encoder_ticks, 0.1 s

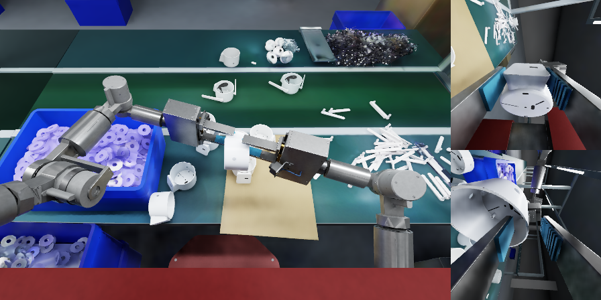R joints 107 -107 90 100 62 -76 26, 345 -56 300, 35 94 -4, -1 4 100, 36. L joints -132 -101 101 -39 -84 87 13, 397 -10 264, -24 -97 -10, -12 -7 99, 52. Torso joints 160. Base. Head 0 58. Camera 59 1 735, 53 0 -85, 0 -100 1
3261,831,3077,3186,2758,1182,2344,36,542,894,3197,1610,1094,3039,2199,52,160,0,0,2048,2048,2707

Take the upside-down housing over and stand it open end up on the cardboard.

3261,828,3065,3174,2751,1196,2344,28,542,894,3197,1610,1094,3039,2199,41,160,0,0,2048,2048,2705
